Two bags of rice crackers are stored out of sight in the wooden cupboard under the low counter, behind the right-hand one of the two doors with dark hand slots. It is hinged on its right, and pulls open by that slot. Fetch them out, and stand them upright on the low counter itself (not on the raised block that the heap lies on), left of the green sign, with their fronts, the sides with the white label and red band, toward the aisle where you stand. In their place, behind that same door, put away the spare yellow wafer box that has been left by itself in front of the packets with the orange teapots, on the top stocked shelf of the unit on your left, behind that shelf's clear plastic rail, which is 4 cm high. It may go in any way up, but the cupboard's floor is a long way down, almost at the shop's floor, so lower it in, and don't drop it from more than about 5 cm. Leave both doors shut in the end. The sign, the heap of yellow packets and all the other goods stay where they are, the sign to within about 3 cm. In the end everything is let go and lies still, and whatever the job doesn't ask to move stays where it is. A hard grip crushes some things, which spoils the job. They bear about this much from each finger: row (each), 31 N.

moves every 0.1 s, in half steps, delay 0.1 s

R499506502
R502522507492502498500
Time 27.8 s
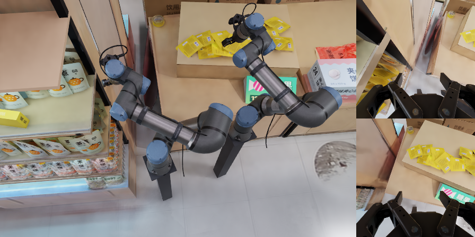C563 R574783518482589541592501539087 L420780449480588542590500543087

R505548514485504496500
R511576520474508495500
R516602523468512495500
R527626524460516495500
R536648520453518498500
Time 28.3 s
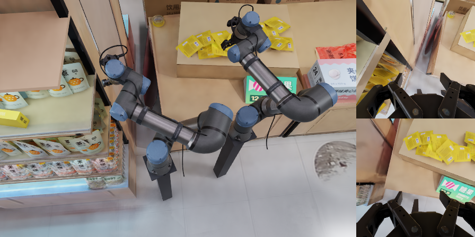C563 R576798522487596526594504534087 L420780449480588542590500543087

R550664514446522502500
R561676504440528507500
R571684492436534514500
R577690475433538519500
R580688458432544527500
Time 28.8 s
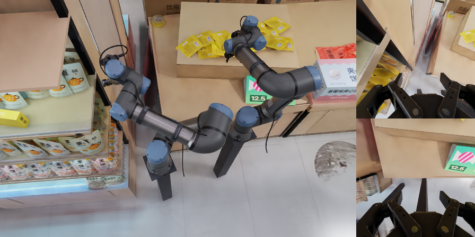C563 R589837523483597484598519508087 L420780449480588542590500543087

R580684441433550532500
R574676427436556538500
R566666418438562543500
R555652411441568548500
R546638407447572550500
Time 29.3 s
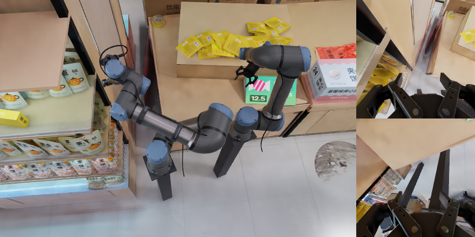C563 R606877508444569455581536454087 L420780449480588542590500543087

R533624408451576551500
R522612411455578550500
R512600416460580547500
R506588423465578546500
R500576432468578543500
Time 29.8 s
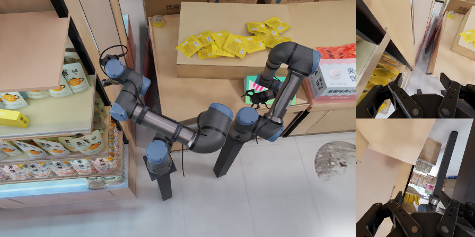C563 R612904488404526486522531408087 L420780449480588542590500543087

R495568441471574540500
R491560448474570534500
R489554456477562531500
R488546461480556528500
R488538470481548524500
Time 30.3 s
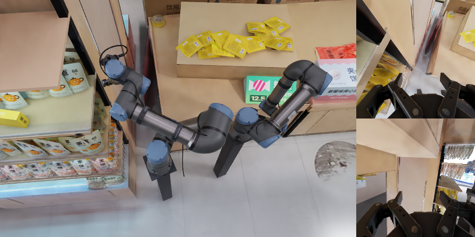C563 R610918475407499538462508408087 L420780449480588542590500543087

R488530476485538519500
R492520483490528514500
R494512490494516509500
R497504495497508503500
hold
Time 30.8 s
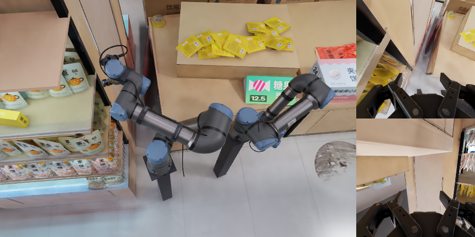C563 R609924471420493559441494419087 L420780449480588542590500543087

hold
hold
hold
R504512507500504500500
R518542524499514498500
R537586545497526495500
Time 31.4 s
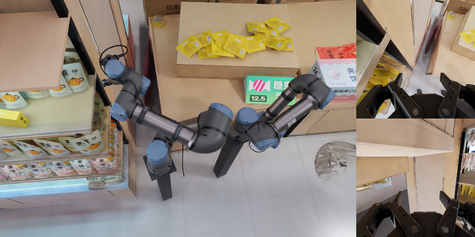C563 R609925472421494561439494421087 L420780449480588542590500543087

R554628560495540495500
R565660565496548493500
R571682559494556490500
R571690544492558490500
R564688524492558490500
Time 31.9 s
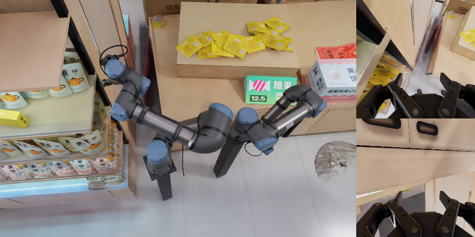C563 R622957485446500584416496446087 L420780449480588542590500543087

R555672505492554492500
R542648489492548492500
R531612484493536494500
R518570486495522495500
R508530494499510498500
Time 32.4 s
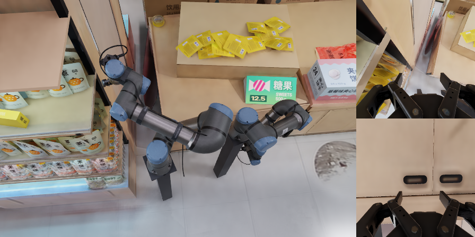C563 R633991485481508598402499481087 L420780449480588542590500543087

R502506499
hold
hold
hold
R500502508502498501460
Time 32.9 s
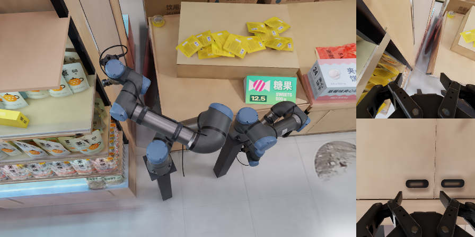C563 R633994484484509598401500484087 L420780449480588542590500543087

R501502519502498501460
R501504527502498501460
R501504527502498501460
R499506525502496501471
R501504525504496499477
